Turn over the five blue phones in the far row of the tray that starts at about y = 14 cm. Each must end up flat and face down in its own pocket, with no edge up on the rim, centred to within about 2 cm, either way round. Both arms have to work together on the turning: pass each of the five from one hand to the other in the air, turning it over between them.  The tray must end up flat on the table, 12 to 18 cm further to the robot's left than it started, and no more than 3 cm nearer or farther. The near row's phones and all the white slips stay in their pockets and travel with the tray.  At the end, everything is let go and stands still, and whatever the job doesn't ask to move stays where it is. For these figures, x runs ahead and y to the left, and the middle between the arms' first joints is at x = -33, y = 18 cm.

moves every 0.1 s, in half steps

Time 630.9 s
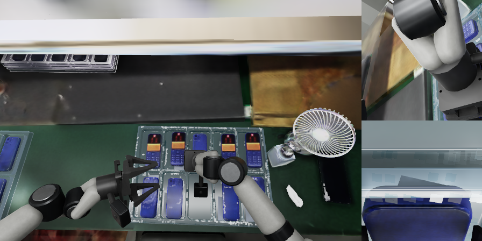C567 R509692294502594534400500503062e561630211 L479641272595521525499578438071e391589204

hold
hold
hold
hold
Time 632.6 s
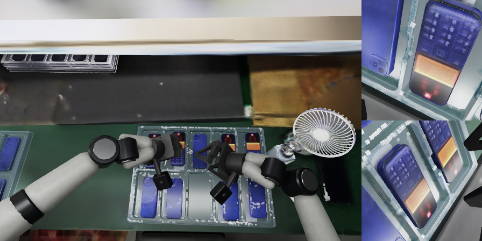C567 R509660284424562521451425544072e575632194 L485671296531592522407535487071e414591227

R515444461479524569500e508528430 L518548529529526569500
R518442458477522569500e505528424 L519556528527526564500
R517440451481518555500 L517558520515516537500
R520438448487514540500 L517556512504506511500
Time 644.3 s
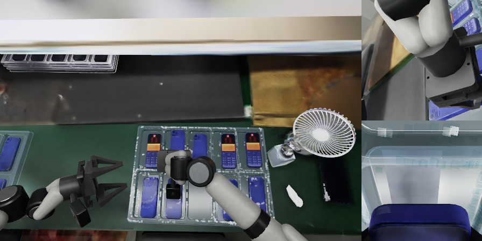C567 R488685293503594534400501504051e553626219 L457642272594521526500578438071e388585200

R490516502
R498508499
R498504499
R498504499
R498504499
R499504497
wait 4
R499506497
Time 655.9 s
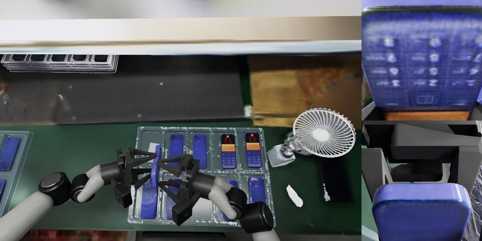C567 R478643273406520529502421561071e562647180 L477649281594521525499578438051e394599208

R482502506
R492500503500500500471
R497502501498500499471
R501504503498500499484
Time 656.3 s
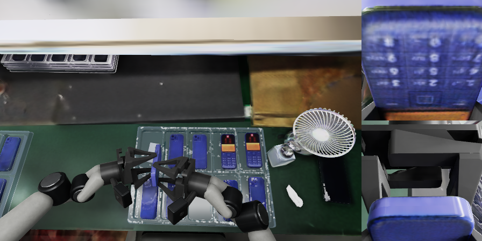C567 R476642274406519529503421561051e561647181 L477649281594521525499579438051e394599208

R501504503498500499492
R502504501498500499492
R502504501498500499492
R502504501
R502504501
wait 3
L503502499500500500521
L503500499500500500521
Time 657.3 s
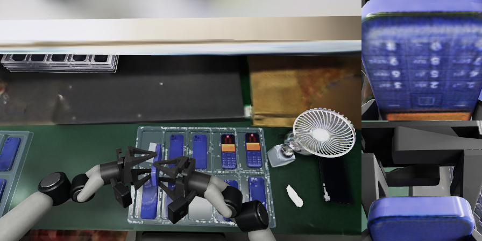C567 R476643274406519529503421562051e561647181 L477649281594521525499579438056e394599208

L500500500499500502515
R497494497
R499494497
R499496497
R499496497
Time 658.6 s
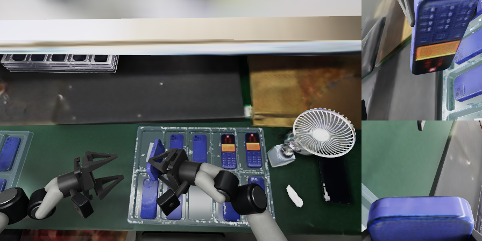C567 R474649279416551521465421550051e563641195 L450644277589522539507579439071e387587198

R487536531522480433490 L402482475499488497500
R484536532521480435490 L415486479499490497500
R481538533521478435490 L440494487498492499500
R479540533523478436490 L459494493500492500500
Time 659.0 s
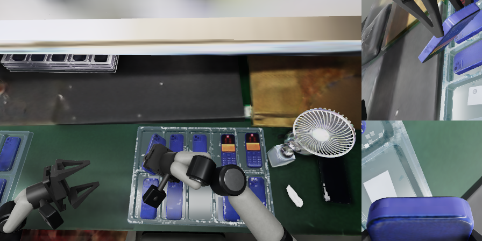C567 R471659284446582520424442531051e559632210 L436642273587522543510578439071e385581193

R481542533523478436490e446468564 L479494498
R479544533521478435490e439468561 L490498498
R476550531521480437490 Le494512493
R476552531522478438490 Le494512493
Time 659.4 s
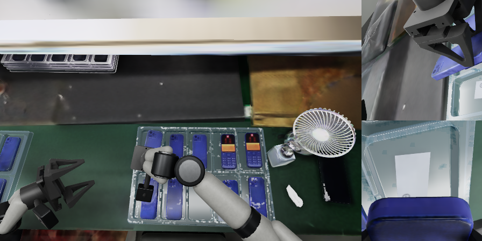C567 R468671290485595528402481511051e547625222 L434640274587521545512580441071e384580192

R479564533516484452490 L499508493
R478576530511490470490 L499514493
R483562519506494487490 L498498506
R488542508 L498496506
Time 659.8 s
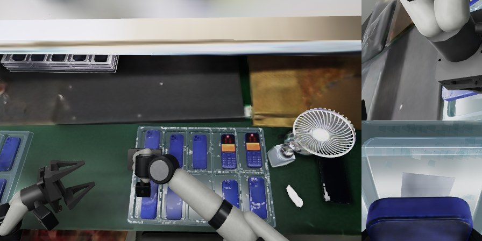C567 R466685294503594534400501504051e536623226 L434641273587521545512579440071e384581192

R489518504
R493506501 L501504498
R496502500 L500500500
hold
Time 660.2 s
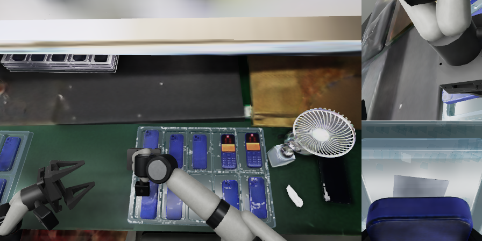C567 R465686295502594535400501503051e535623226 L434641273587521545512579439071e384581192

hold
hold
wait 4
R500506496499500502490
R499512491500498504490
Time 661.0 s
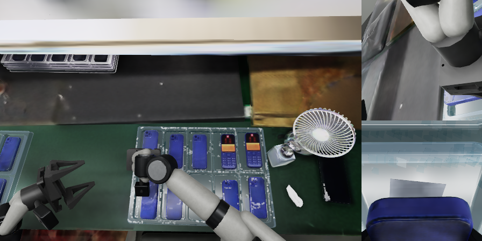C567 R464686295500594534400499503051e535623226 L434641273587521545512579439071e384581192

R501520494
R505520498
R505520498
R501518498
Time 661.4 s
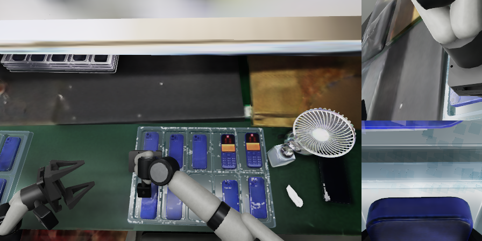C567 R464690294499594535400499502051e535624225 L434641273587521545512579439071e384581192

R500514500
R498508499
R498504499500502500514
R498502499500502500512
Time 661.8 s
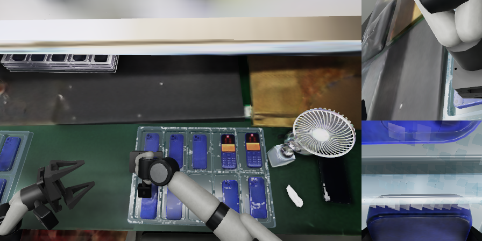C567 R464692294499594534400499502058e535625225 L434641273587521545512579439071e384581192

R500502500500500500509
hold
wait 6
R498482499
R500466500
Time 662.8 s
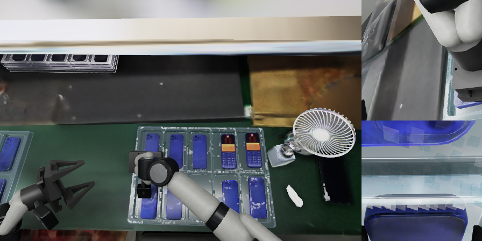C567 R464691294499594534400498502062e536625225 L434641273587521545512579439071e384581192

R512444497499504508500 L513504501
R528434497498508514500 L524506504
R555442493493520536500 L555514508501502503500
R568452488486528557500 L580520512500504504500
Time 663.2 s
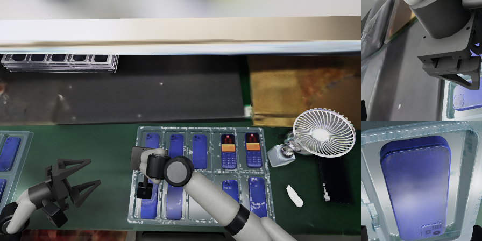C567 R468676293481593532403477510062e547626221 L440643275586523546512578439071e384582192

R581466478482530566500 L616524515503510512460
R584474471481530566500e589548403 L625524523508512521460
R586470467483530565500e579544397 L628524522511518531461
R587468464483528565500 L626528521512520538481
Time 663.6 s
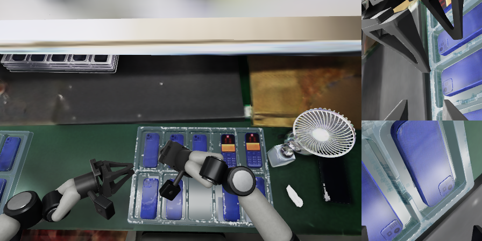C567 R484666289445577531430437534062e565633203 L463651278584538539491581442018e387589198

R594468460484526563510 L621526522515524546500e525542543
R602466465485528561510 L618526520515526550500e533546551
R603466462484524556506 L612526522517528551500
R603466457484522556500 L611530521518528554500
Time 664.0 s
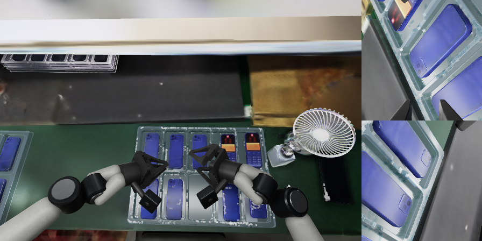C567 R505657283422550538473419552071e578633185 L485659281571565529451574455016e394597208

R608462457487520551500e529498412 L606530522519528556500
R608464457488518547500e520498417 L598532525519528558500
R607464454490514539500 L589534525520530561500
R613468455492510529500 L588532523520530561500
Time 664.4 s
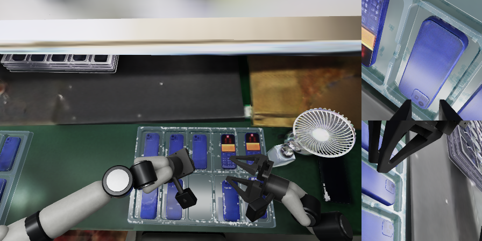C567 R529647276415526546507419558071e583631170 L502669285542587525416548475016e410602222

R609470464495508517500 L583532520519532563500
R593474466496502509500 L577532518521534563500
R560486471 L574540516519530556500
R538492483 L572548514515526550500
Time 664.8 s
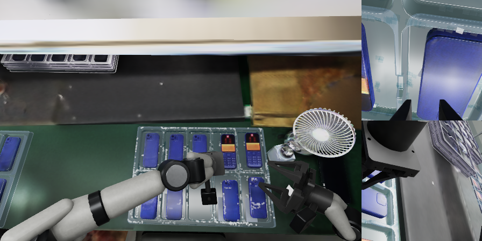C567 R546641272415521549514421559071e587626164 L514679288507595531400508498016e432603233

R512496488 L553550508510516528500
R505500493 L540542504505508509500
R498500495 L519532502
R497498497 L502528501
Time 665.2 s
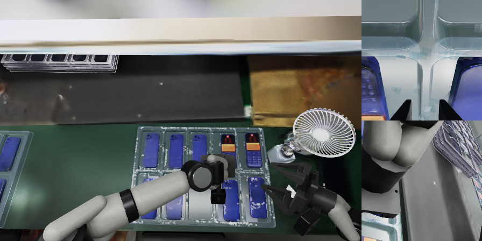C567 R547641271415521548514421560071e587625164 L520686289500594533400499502016e444606235

R497498497 L504510500
R497498497 L506502501
L509500499
L507500499
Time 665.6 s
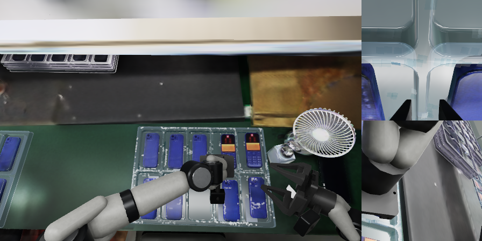C567 R547641271415521548514421560071e587625164 L520687289500594533400499502016e445606235

L506502501
hold
hold
hold
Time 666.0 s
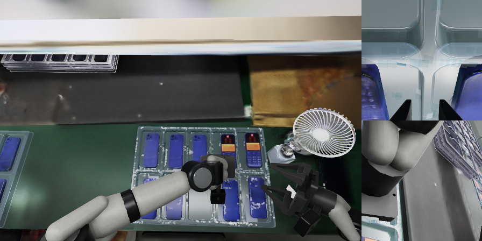C567 R547641270415521548514421560071e588625164 L520687289500594534400499503016e445607235

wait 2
L500506500
L500512500
L499516497
L501518498
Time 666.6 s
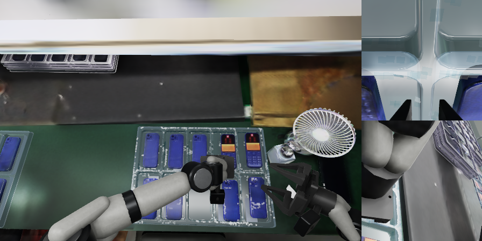C567 R547641270415521548514421560071e588625164 L520690289500594534400499503016e446607235

L500518500
L501516498
L501510498
hold
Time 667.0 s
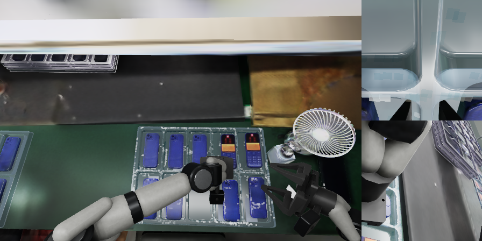C567 R547641270415521548514421560071e588625164 L520692289500594534400499503016e447608234

hold
hold
L500500500501500498484
L500500500501500498484
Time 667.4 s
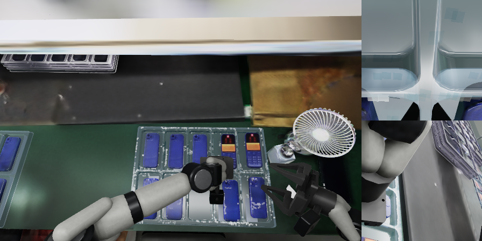C567 R547641270415521548514421560071e588625164 L520692289501594534400499503006e446608234

L500500500500500500494
L501500498500500500494
L501498498500500500494
L496500500
L491500501
L483498499
L475496498
L459498500
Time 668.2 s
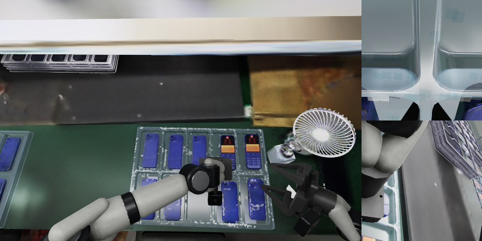C567 R547641270415521548514421560071e588625164 L519692288502594534400500505006e444608234

L446498503
L431498508
L424498509
L420498509
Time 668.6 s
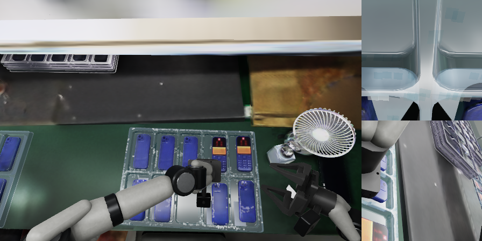C567 R547641270415521548514421560071e588625164 L509692287503594533400501506006e436606233

L420498509
L420498509
L422496510
L420496509
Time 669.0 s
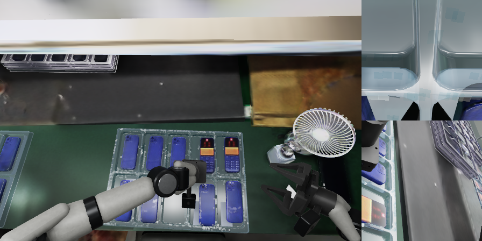C567 R547641270415521548514421560071e588625164 L498692286503594533400501506006e427604231

L420496509
L424496509
L431496508
L440496507
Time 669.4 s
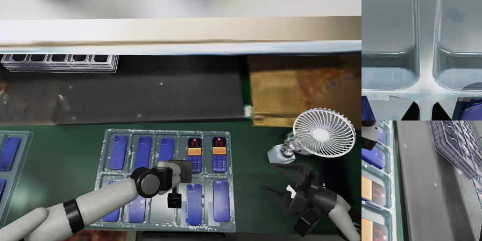C567 R547641270415521548514421560071e588625164 L489692286503594533400501505006e421601229

L447496506
L460496507
L466496507
L482498507
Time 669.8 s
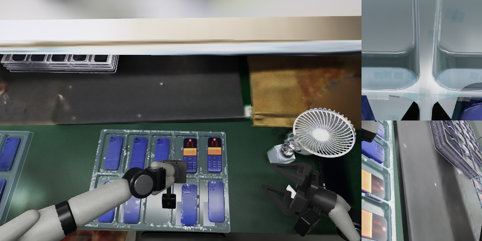C567 R547641270415521548514421560071e588625164 L485692286503594533400502505006e418600228

L494498508
L494498508501498503514
L488500508501498503511
L488500508501498503509
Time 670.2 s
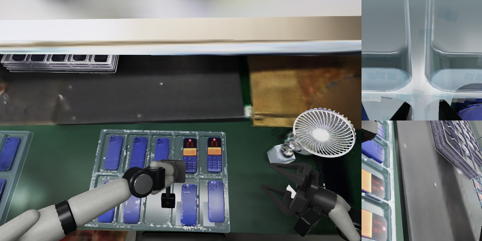C567 R547641270415521548514421560071e588625164 L484693287502594533400501504016e418599228

L494496504
L494496504
L494498504
L496496505
L497496503
L497498503
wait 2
L499482502
L500468500
L520462504
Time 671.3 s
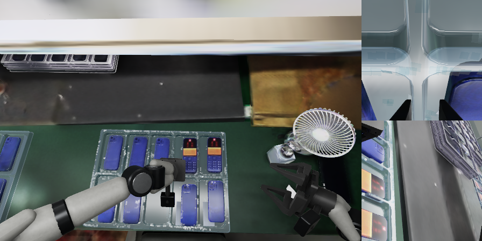C567 R547641270415521548514421560071e588625164 L483689288501594534400500504016e419598229

L537468509
L572476514498500499507
L606480517499502497507
L622486520499502497505
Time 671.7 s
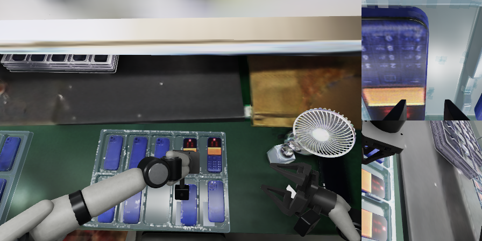C567 R547641270415521548514421560071e588625164 L496683293500594535400499503022e428599232

L626494517
L619508512
L613512510
L585522504
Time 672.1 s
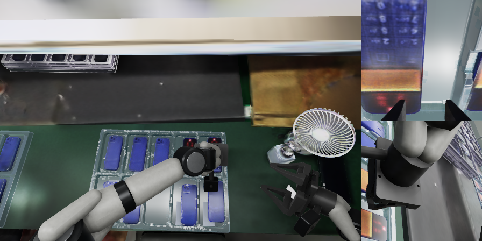C567 R547641270415521548514421560071e588625164 L517684298500594535400499503023e446602236

L564526499
L534528493
L517522492
L507514494
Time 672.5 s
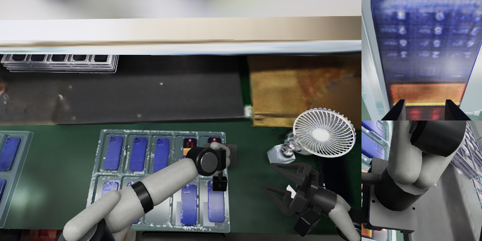C567 R547641270415521548514421560071e588625164 L522687298499594535400498503023e454604236

L505510493
L509504493
L509504493
L509504493
L509504493
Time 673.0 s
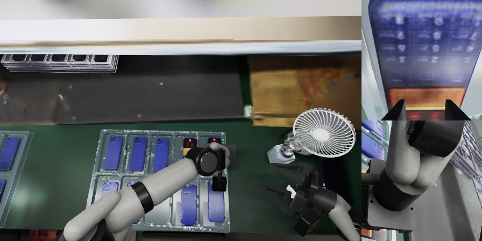C567 R547641270415521548514421560071e588625164 L522688298500594534400499503023e454605236

L506504496
L503502497
hold
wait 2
L499508497500504500500
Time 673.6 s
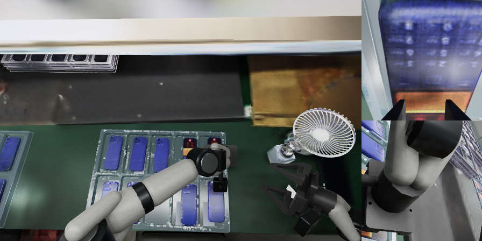C567 R547641270415521547514421560071e588625164 L523688298501594534400500504023e454605236

L500514496500506500500
L497516497
L502514496
L501512498
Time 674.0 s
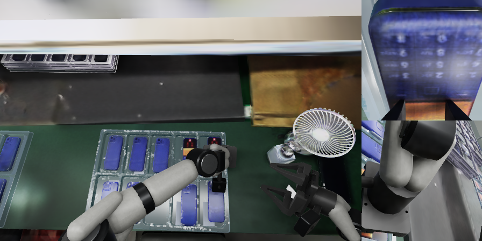C567 R547641270415521547514421560071e588625164 L523690298502594535400500506023e455605236

L495514496
L485514496
L476514496
L472512494
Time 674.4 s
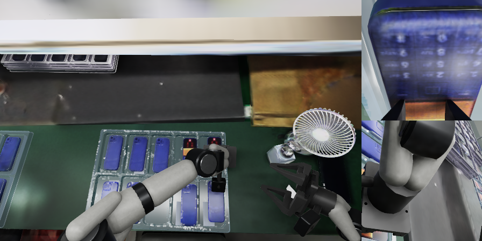C567 R547641270415521547514421560071e588625164 L523690298504594535400501508024e454605236

L462514497
L459512500
L454512502
L464498502
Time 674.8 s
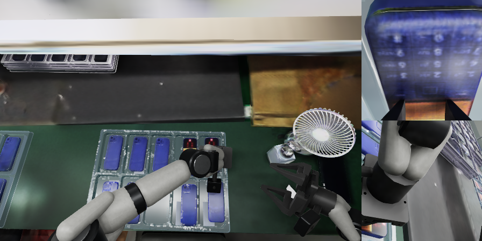C567 R547641270415521547514421560071e588625164 L520690297505594535400502508024e450605236

L476486501
L492470492
L507456483
L509470489502500501538
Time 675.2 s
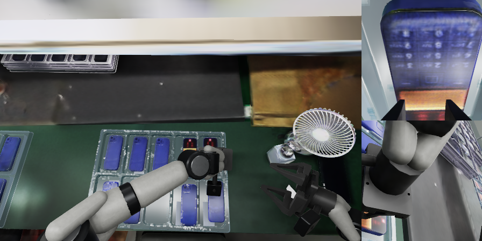C567 R547641270415521547514421560071e588625164 L520685294504594533400501508031e447604236

L500496496502498501538
L491514501501496503523
L493518501501496503505
L492514503
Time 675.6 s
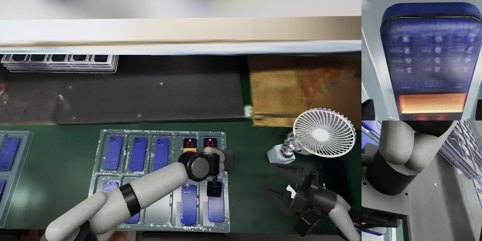C567 R547641270415521547514421560071e588625164 L519687294502594533400500507061e447604236

L496506500
hold
hold
hold
hold
